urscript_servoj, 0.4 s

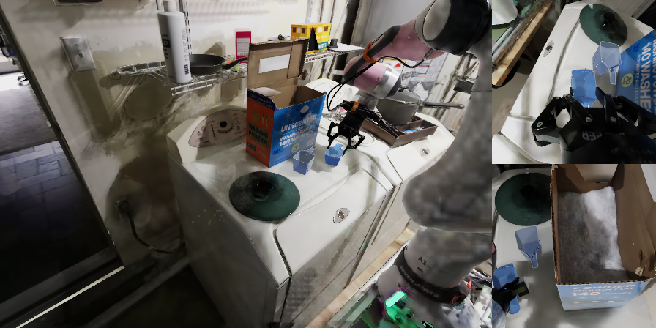R joints -38 17 -2 -116 26 107 14, 433 -235 66, -4 56 -83, 93 33 18, 58. Camera 1 537 564, 65 -49 -58, -59 -80 2
servoj([-0.6609, 0.2972, -0.0412, -2.0260, 0.4482, 1.8679, 0.2498])
rq_move(88)

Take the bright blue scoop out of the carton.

servoj([-0.6527, 0.3364, -0.0402, -2.0174, 0.4473, 1.9105, 0.2528])
rq_move(204)
